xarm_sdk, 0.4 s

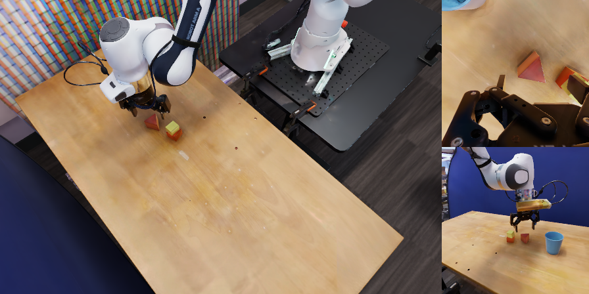R 583 -173 65, 0 0 -100, -67 74 0, 88. Camera 747 368 861, -29 -34 -89, -75 66 -1
arm.set_servo_cartesian([583.0, -172.8, 65.4, -180.0, 0.0, -137.8])
arm.set_gripper_position(847)

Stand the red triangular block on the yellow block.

arm.set_servo_cartesian([586.8, -176.9, 47.4, -180.1, 0.1, -120.5])
arm.set_gripper_position(850)
